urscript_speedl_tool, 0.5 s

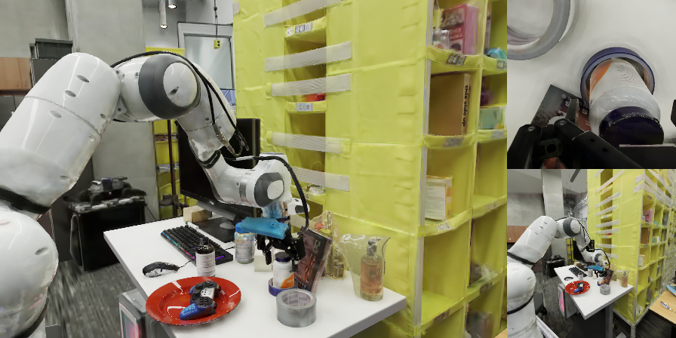R 66 432 949, 5 100 6, -79 0 61, 87. Camera 503, -1 14 99, 100 4 0

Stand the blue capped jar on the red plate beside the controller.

speedl(in_tool([-0.058, 0.092, -0.175, -0.03, -0.08, -0.16]), a=5)
rq_move(0)
